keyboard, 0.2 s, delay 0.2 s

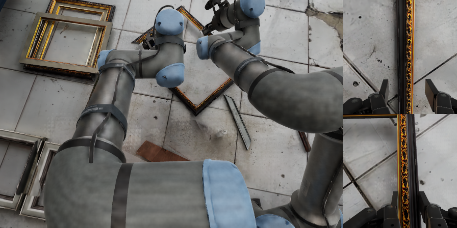R 186 785 617, -33 87 37, 75 0 67, 29. L 14 752 368, -1 100 0, 74 0 67, 50. Camera 830, 4 97 26, 100 -4 0

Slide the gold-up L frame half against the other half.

R> x29 L> d1 f19 w1 x1
